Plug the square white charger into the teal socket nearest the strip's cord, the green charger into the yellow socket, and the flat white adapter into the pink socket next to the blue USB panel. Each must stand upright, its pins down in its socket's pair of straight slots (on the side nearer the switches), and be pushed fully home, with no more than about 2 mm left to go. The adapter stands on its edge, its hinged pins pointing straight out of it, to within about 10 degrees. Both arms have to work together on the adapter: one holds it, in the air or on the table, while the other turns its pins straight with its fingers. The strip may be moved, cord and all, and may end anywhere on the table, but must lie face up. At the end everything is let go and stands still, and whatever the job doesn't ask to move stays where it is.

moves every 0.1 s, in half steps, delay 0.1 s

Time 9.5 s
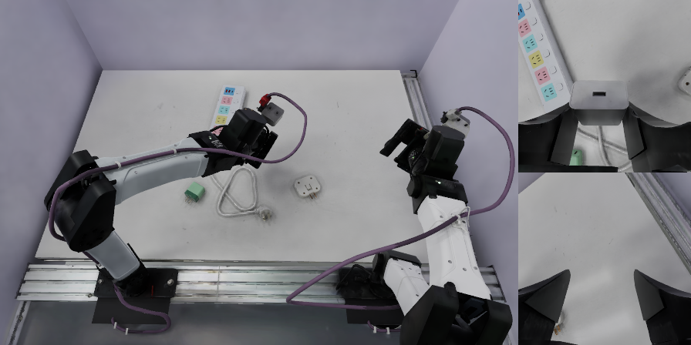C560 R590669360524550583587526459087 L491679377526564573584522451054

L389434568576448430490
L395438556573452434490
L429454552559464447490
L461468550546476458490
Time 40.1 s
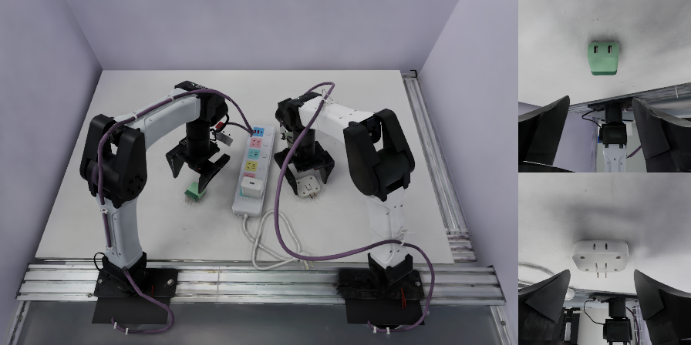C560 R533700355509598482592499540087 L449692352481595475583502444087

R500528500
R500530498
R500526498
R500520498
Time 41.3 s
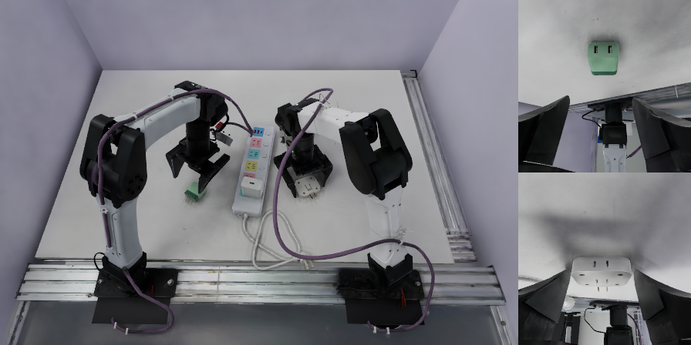C560 R532705355508598483592499539087 L449692352481595475583502444087

R502502498500500500460
R502502498500500500460
R502502500500500500460
R500502500500500502460
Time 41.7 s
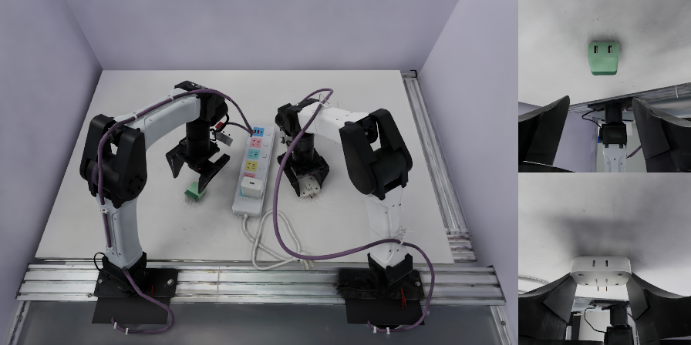C560 R532705355508598483592499539065 L449692352481595475583502444087

R500502500500500502460
R500500500500500500460
hold
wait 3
L502496504506508500460
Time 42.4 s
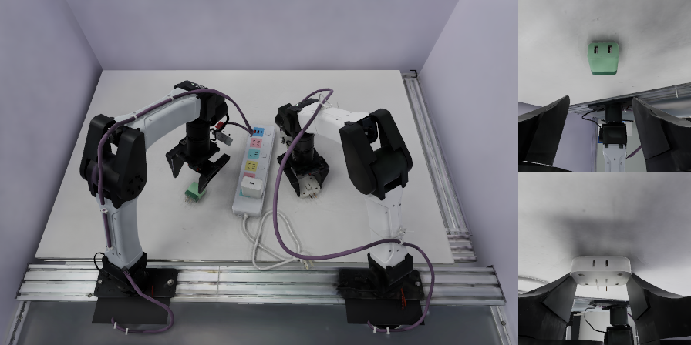C560 R532705355508598483592499539065 L449692352481595475583502444087

L504490508510516499460
L507478518524534499460
L512464529536548498460
L522454537548564497460
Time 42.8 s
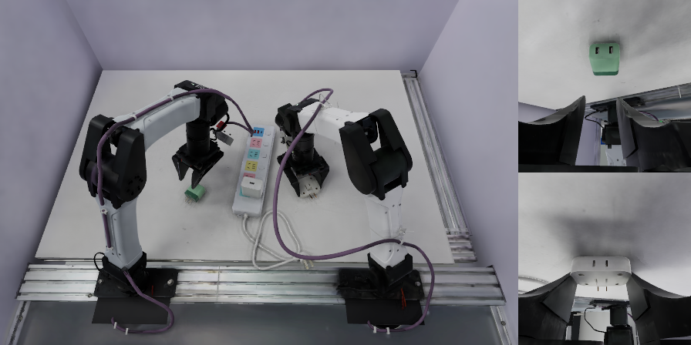C560 R532705355508598483592499539065 L449691354481596479580503440035

L526452539554572499473
L532458542554574503500
L536462546556574507500
L553464549558574507500
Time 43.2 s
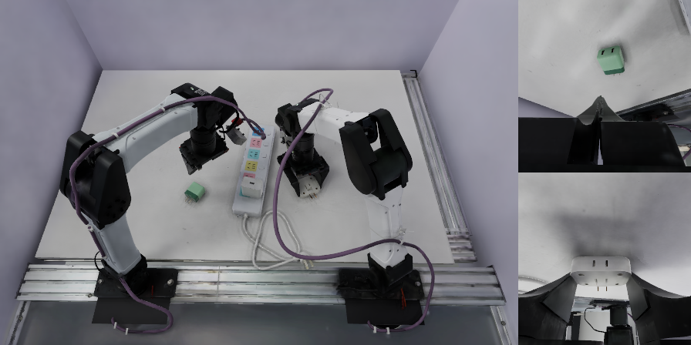C560 R532705355508598483592499539065 L454683357482598508557517420000

L563464547560574507500
L578462540564572507500
L590460537566570505500
L608458526570568500500
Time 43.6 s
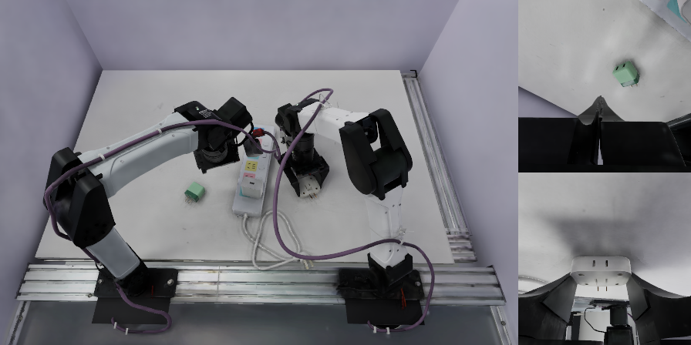C560 R532705355508598483592499539065 L465678361490591541520542411000

L617456518570566498500
L628454499572564492500
L637450485573564488500
R500486500 L642448462573560484500
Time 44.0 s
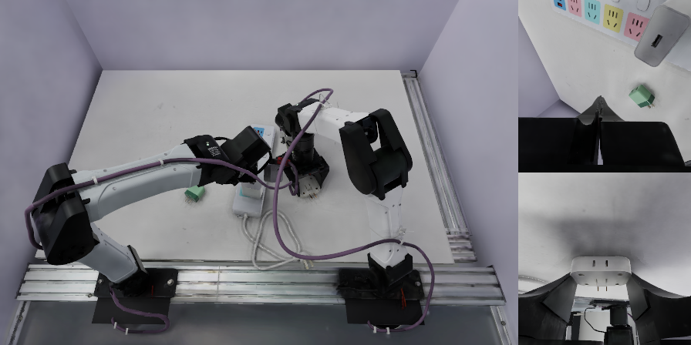C560 R532705355508598483592499539065 L480675358507579561493561421000

R500472500 L643444446573558478500
R490438495502504500490 L638440427571554472500
R481402487502510500490 L628438411566550466500
R452368466502526502490 L611436400560544461500
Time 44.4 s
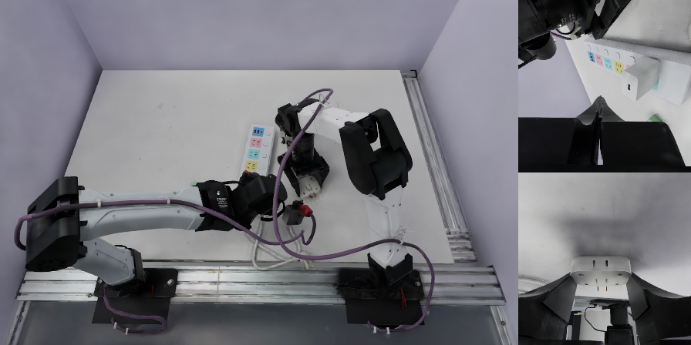C560 R533704354509598481593498538065 L502673344538557573470582452000

R423342452506538504490 L596432391554538457500
R408332429506550506490 L567436412544526460500
R407334411502558504490 L547440433534516462500
R432364417498554502490 L522452471522504471500
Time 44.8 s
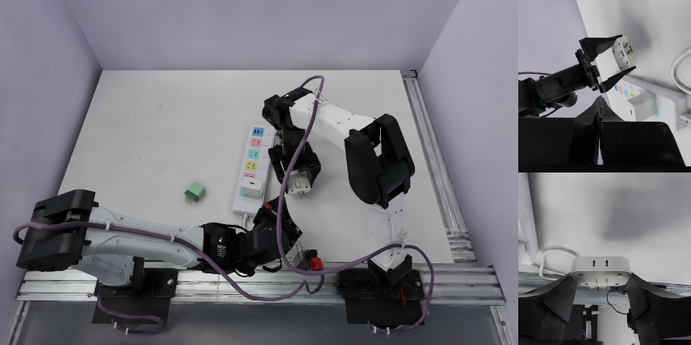C560 R520686347505598483598499522065 L516668328560536571472593476000

R454390432496548500490 L510466491513498477500
R480422457496534500490 L502480500509494483500
R493440476498522500490 L498490500505496488500
R495450488502512504490 L496494498505496490500
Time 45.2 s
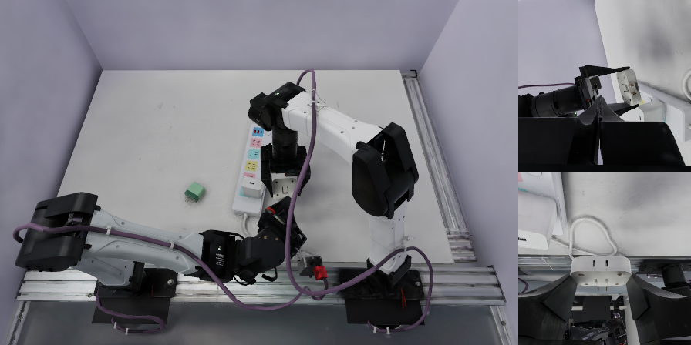C560 R514679339504598479600496504065 L517664327563529572478596481000

R496452494504506506490 L496498498504496492500
R496454494504504506490 L498496498504496492500
R496454496504502508490 L504494496502498492500
R498458496504500506490 L504496498
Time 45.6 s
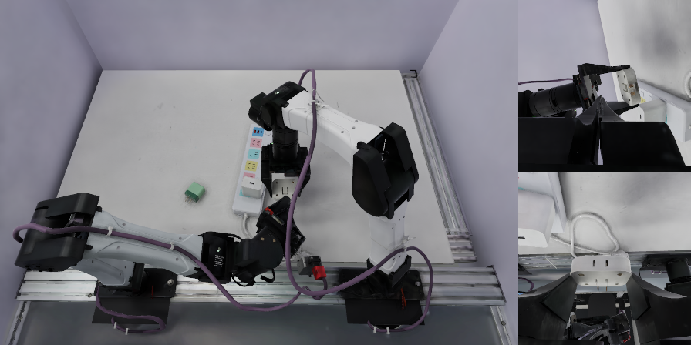C560 R514677339504598479600496502065 L516664327562527574480596482000

R500470496504500504490
R502486496
L500504500
R500506500
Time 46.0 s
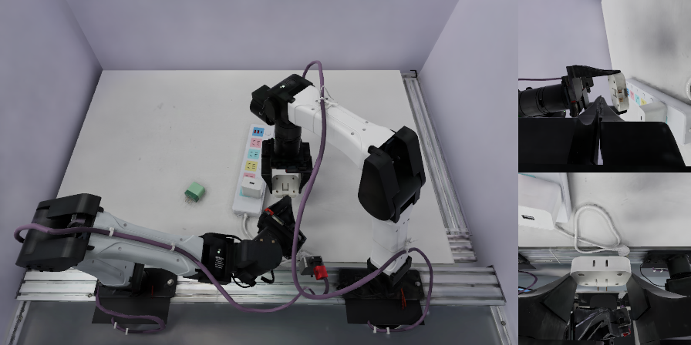C560 R514672338501598481600499501065 L517663327563525574483597482000

R498508502
R498508502
R498508502
R498508502
R498508502
R498506504
R498506504
R500506504
R500506504 L502506506
R498506502 L505510514
R498506502 L505520520500502502500
R498506502 L507528522
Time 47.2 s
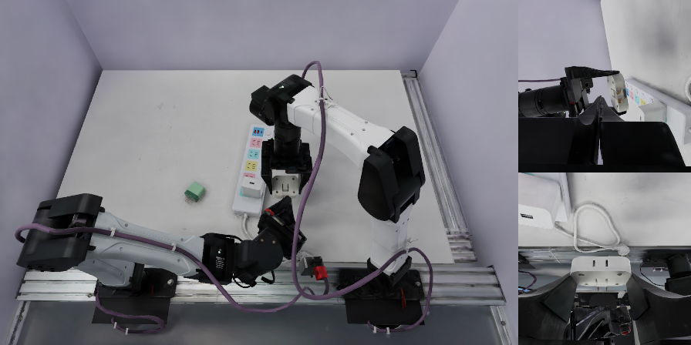C560 R514672338501598481600499501065 L517664327563526574481597482000

L507530518
L509528512
L510524505502502492500
L508526504502500492500
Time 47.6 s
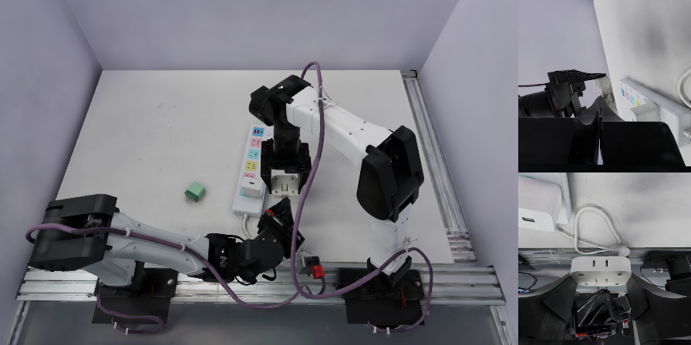C560 R514673338501598482600499501065 L517670329562527574478596483000

R504498496 L506530506
R504496494 L504530506
R504496492 L502526504
R502494492 L502526502
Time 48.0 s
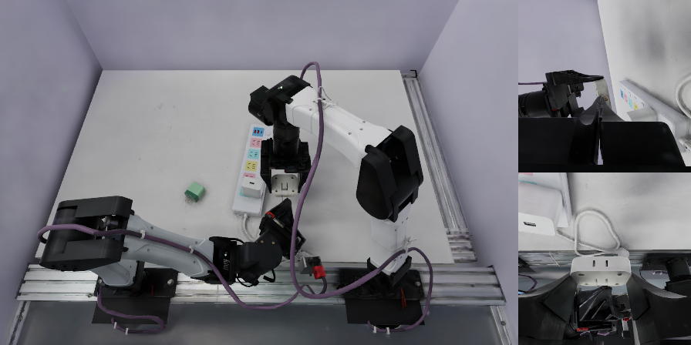C560 R514673339502599483600498502065 L518672329562523575483597485000

R501494490 L500522500496504504500
R501494490 L500518500496504506500
R501494490 L498500496496504508500
R501494490 L499482490496504508500
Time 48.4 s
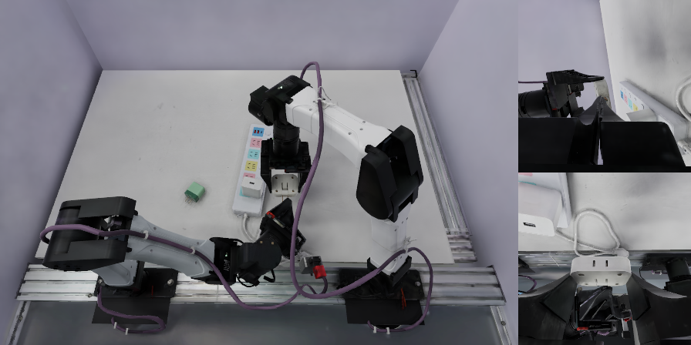C560 R514673339502599483600498502065 L518672329562522575485598485000

R501496490 L499460490496504508500
R504496492 L500440492496502506500
R506498498 L504432492
R504500506 L506430492496502494500
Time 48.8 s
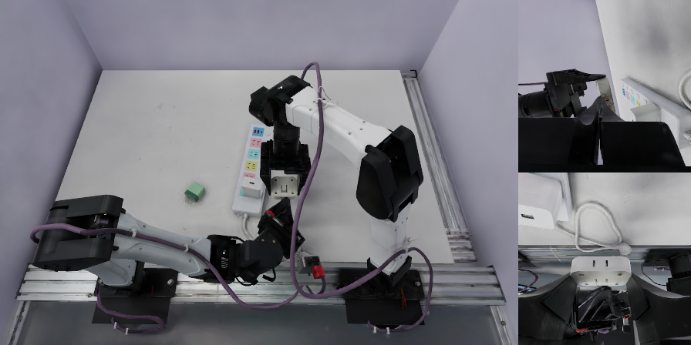C560 R513672337501598478600499501065 L517668329561526575478596484000

R503502512506498500490 L506446492496502492500
R503502512506498500490 L506462494496500494500
R503502510506498500490 L508470494498500492500
R501502510 L508468494497500490500
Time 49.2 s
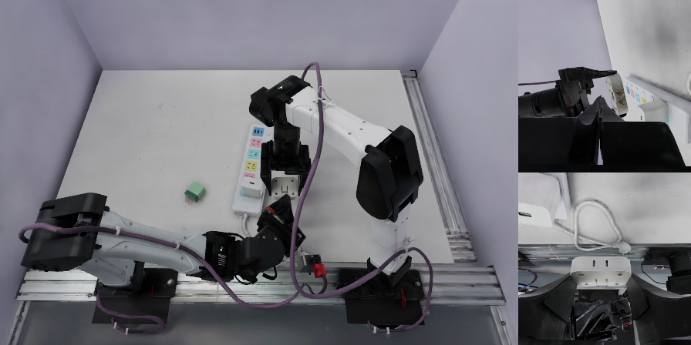C560 R513672337501598478600499501065 L517666329561528574476596484000

R501502510 L508466496497500488500
R501502510 L508466498497500488500
R500502508 L508468498497500488500
R500500508 L504474498497500490500
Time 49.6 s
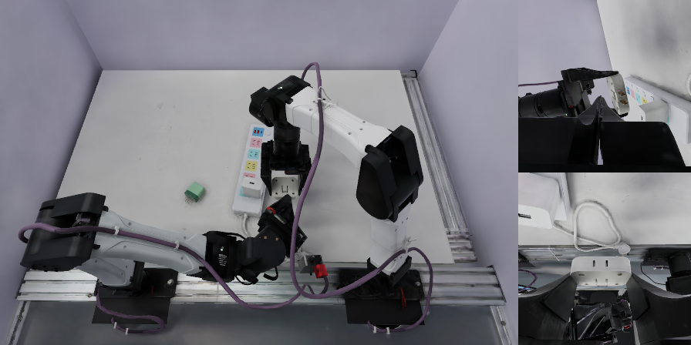C560 R514672337501598479600499501065 L517664328561527574478596483000

R500500504 L502486498
hold
hold
hold
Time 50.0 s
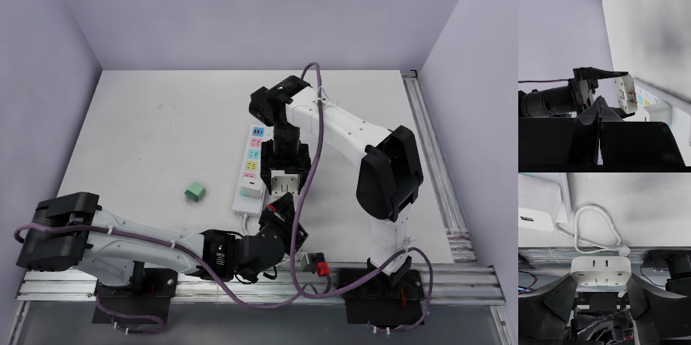C560 R513673338501598481600499502065 L518661328562525574482597482000

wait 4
L491498490
L481496479
R493500510503498510490 L466492466
R483498521503496518490 L452490462
R464496548510486540490 L453500476502494502500
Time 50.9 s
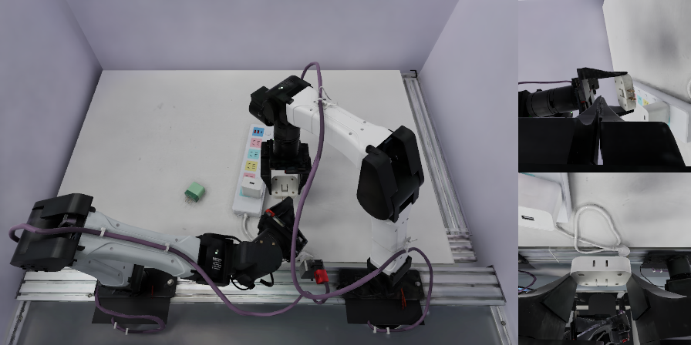C560 R513673338500598482600500503065 L517658322566524572483597483000

R448492571517480559490 L460514492502492506500
R437488591526472575490 L470524506503492510500
R429484600532466584490 L476526509503492510500
R431482602540458584490 L479532525497490512500
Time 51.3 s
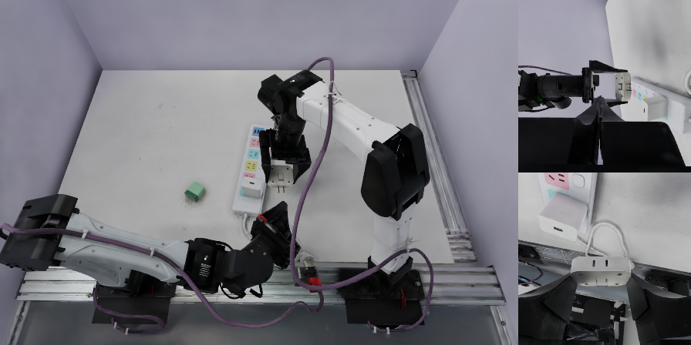C560 R510673349476597489596525512065 L514657320565524572484597482000

R433480604548454584490 L482536543491486515500
R439478603558452581490 L474554585473472523500
R445474605564452581490 L470564620457462528500
R453466605572452576490 L455576633441452529500
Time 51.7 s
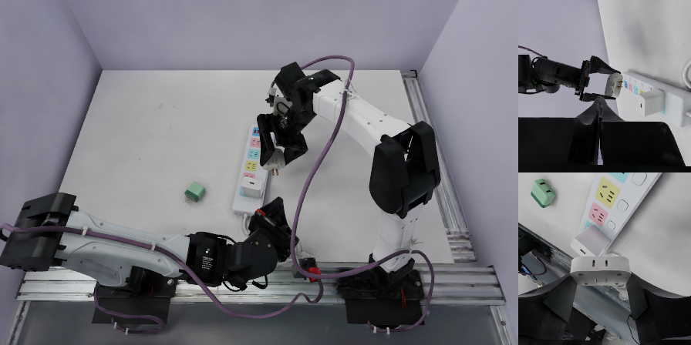C560 R506675362447585500580549535065 L512659330555533576482594472000

R459458604578452574490 L434596624434450534500
R469456598586450570490 L409608597426448532500
R475452591590450565490 L396610578423446530500
R482448583595450561490 L383604556423442526500
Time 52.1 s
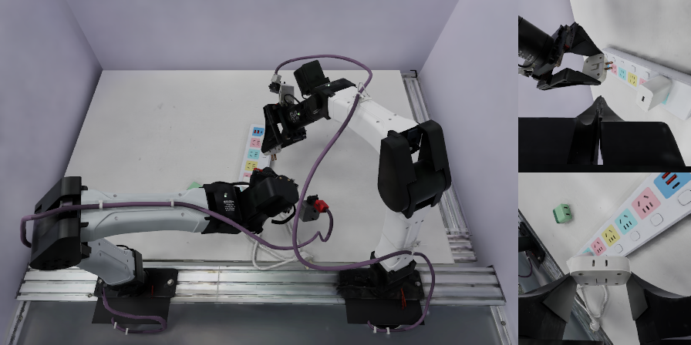C560 R506676374428568511560554559065 L504666349533557576486582445000

R488442579599452557490 L376598541423440522500
R498440568603452553490 L371592521425436520500
R503438562607454548490 L370586509427434516500
R503444548600458541490 L373578493429430514500
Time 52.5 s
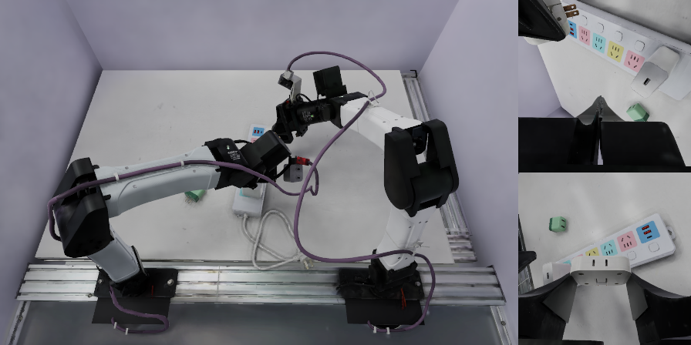C560 R509676384413546519538537584065 L487676360507580559504559419000

R498452538592460535490 L377574480431428512500
R483470525571468526490 L382568470431426512500
R473490519553474521490 L386564462432426510500
R467518512533480514490 L393560454432424510500
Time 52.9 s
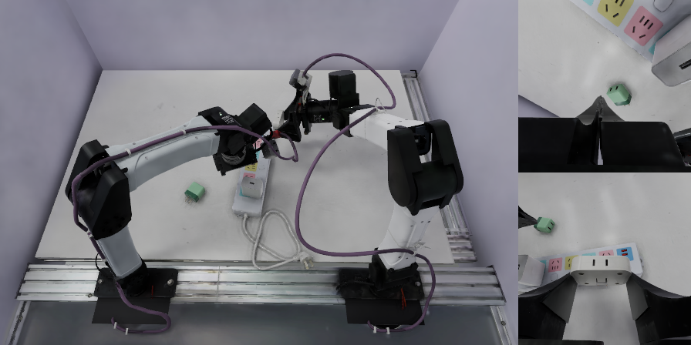C560 R511673390406526522524506597065 L469685362487595529538532413000

R464540508519484511490 L399556447434422509500
R464546502510486507490 L411550443436422507500
R468538498506488508490 L421546440438424507500
R474522499506490508490 L439534443448438507500
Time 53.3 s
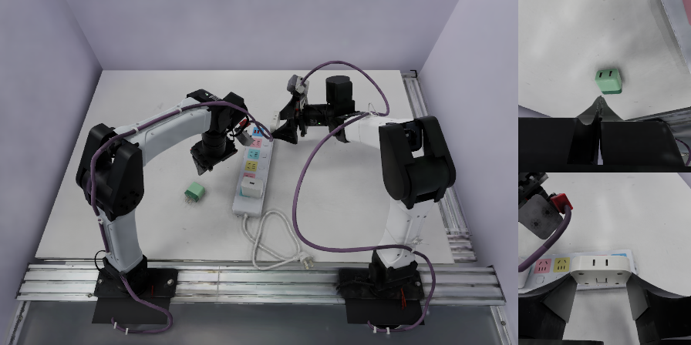C560 R508679391405524520521501598065 L455693359480598498569513429000

R480510501506492506490 L455526448456452506500
R484508499504492506490 L474514455468470504500
R486512497500492504490 L486508463474484503500
R486512497500492504490 L490504468480492503500
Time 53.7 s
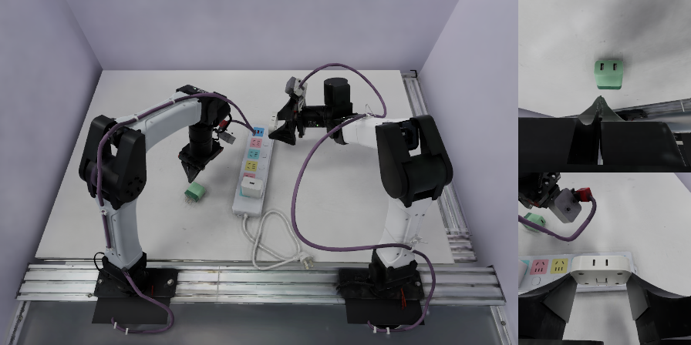C560 R507678392405522521521498598065 L450695356482597484582506442000

R486512497500492504490 L489504473482496503500
R486510497500492504490 L487506475482496505500
R490506497500494504490 L485506475482496505500
R494496498500496504490 L487506477484498505500
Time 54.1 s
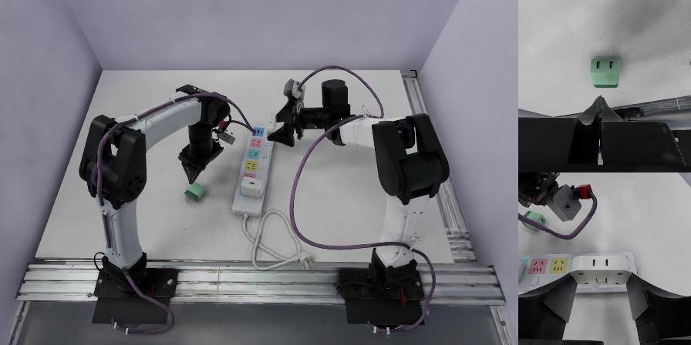C560 R506681391404522519519499598065 L450695355482597481583504444000

R496490500 L491504484488500503500
R498492500 L493500490494500502500
L494500496
hold
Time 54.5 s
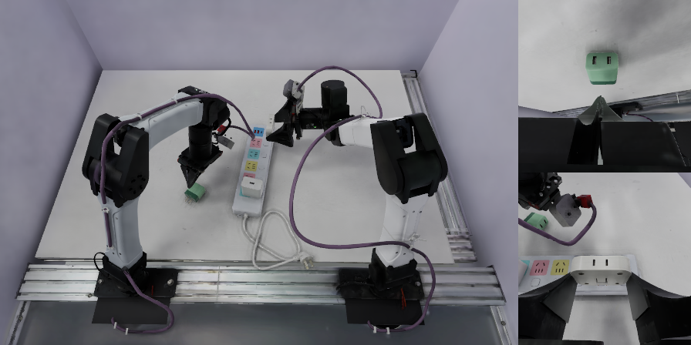C560 R505680391404520517517499598065 L449696352481595475583502444000

hold
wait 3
R490508501 L500502500500500500540
R482516501502500500490 L500502500500500500540
R478522501 L500502500500500500540
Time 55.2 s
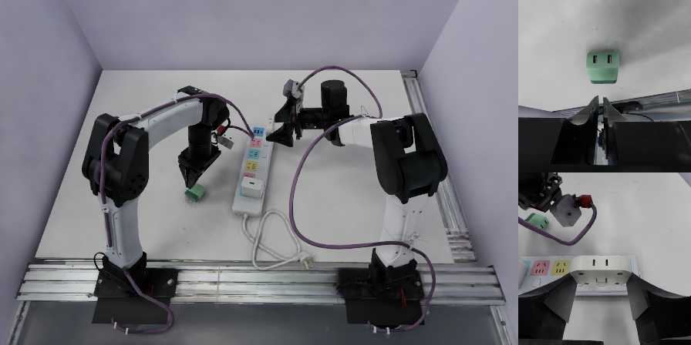C560 R504680391403520517517499599065 L449696352481595475583502444038

R484524503 L500502500500500500529
R490524507502504498490 L500502500500500500525
R492520508504506498490 L500502500500500500514
R490522509504506498490
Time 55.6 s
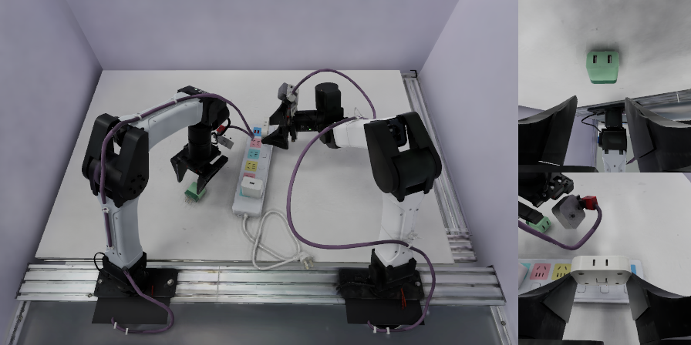C560 R502682390403519515515498599065 L449696352481595475583502444067

R488526507502506498490
R490530507500506498490
R492528506500508498490
R498524508500508498490
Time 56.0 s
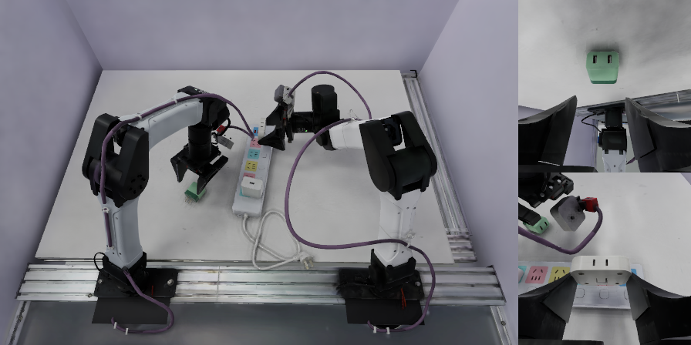C560 R499683390403518514514496599065 L449696352481595475583502444067

R502520506500508496490
R504520506500506496490
R506520504498506496490
R506520504498506496490
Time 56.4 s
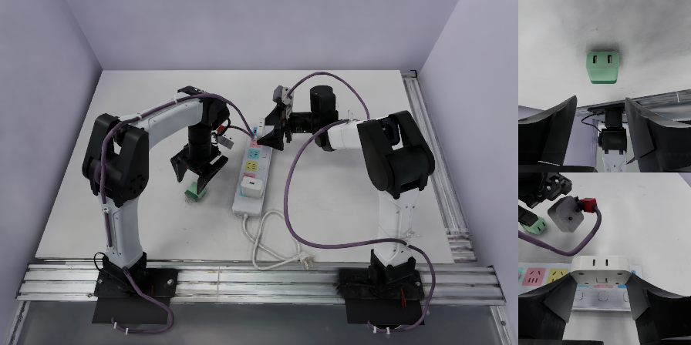C560 R499684391403518515515496599065 L449696352481595475583502444067

R506520504498506496490
R506520504498506496490
R504516502
R502510500
hold
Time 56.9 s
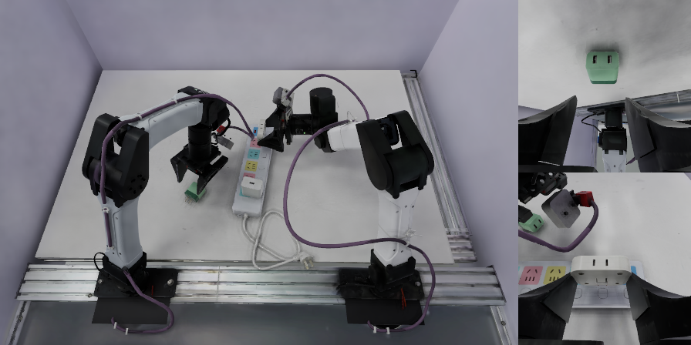C560 R499686391404520518517497598065 L449696352481595475583502444067

hold
R500496500
R500496500
R500496500
R500496500
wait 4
R492502500
R486506501
R480510503
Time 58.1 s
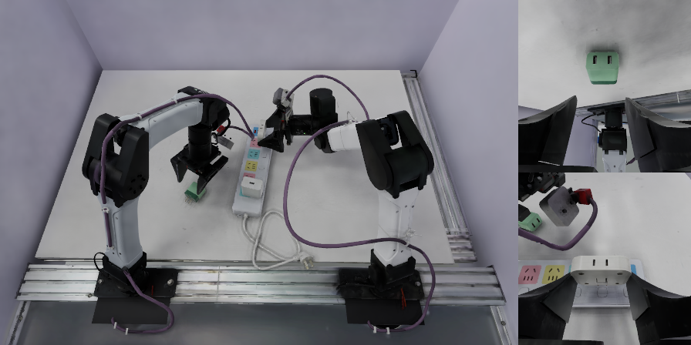C560 R499686391404520518518496598065 L449696352481595475583502444067

R478516503
R482514507
R489510511
R495504512
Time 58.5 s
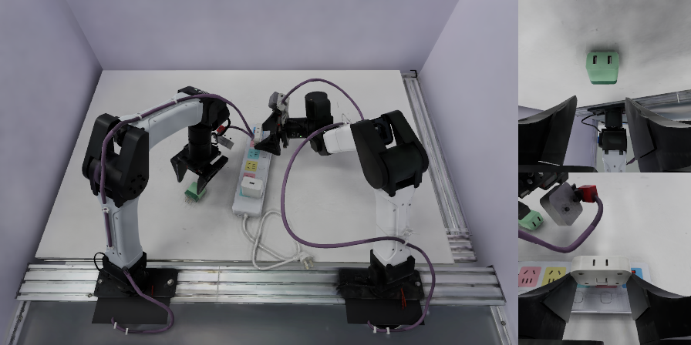C560 R496689390403520516516496599065 L449696352481595475583502444067

R497506512
R497510510
R497512510
R498514508
